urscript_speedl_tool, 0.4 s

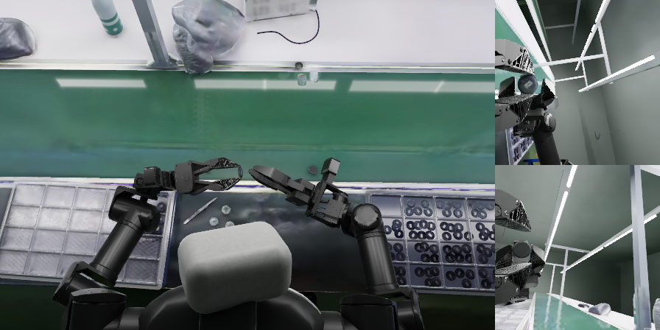R 5 1049 400, -88 -32 35, -27 95 19, 44. L -43 1043 391, 97 -24 3, 9 22 -97, 27. Camera 1245, -1 93 37, 100 1 0

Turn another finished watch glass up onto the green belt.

speedl(in_tool([-0.004, 0.000, 0.008, 0.00, 0.00, 0.00]), a=5) # right
rq_move(132) # right
speedl(in_tool([-0.005, -0.001, 0.002, 0.01, 0.02, 0.01]), a=5) # left
rq_move(211) # left
